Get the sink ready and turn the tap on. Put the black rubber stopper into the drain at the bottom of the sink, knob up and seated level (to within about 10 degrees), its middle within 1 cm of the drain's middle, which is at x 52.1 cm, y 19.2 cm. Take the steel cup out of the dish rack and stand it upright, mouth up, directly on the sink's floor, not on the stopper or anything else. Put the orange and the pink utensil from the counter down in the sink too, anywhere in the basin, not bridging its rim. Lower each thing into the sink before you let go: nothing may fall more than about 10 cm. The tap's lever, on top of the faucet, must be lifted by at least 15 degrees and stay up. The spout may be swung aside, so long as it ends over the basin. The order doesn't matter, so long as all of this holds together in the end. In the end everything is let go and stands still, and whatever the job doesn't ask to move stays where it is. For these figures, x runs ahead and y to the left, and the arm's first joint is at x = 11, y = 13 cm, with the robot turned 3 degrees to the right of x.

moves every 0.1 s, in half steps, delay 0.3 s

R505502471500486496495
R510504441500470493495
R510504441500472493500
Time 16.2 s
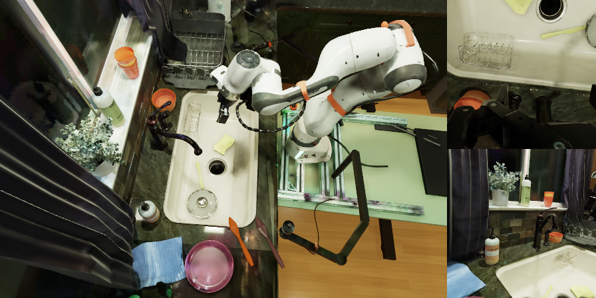C563 R491743417471595512497512401087e628660409

R515506427500466488495
R518506417500460486495
R515504431499468487500
R513502423499464487495
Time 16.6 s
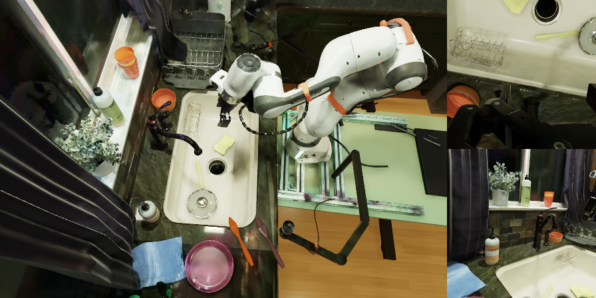C563 R492744409472596509511513401080e628660411

R513500416499460484495
R510498430499468487500
R510498423499464487495
R512498414499460484495
